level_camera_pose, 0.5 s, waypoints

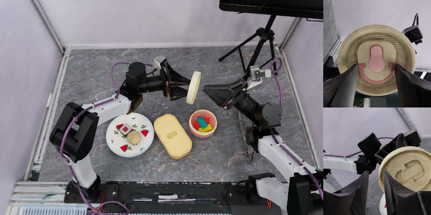R 130 649 440, -75 -33 56, 26 64 73, 25. L 73 714 490, 98 4 18, 3 -99 11, 54. Camera 969, -3 87 49, 100 3 0
R532662360425467556526564573025 L518678372598504518503401511054

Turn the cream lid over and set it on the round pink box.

R543669369433485572545569557024 L515682373596521516521402499048
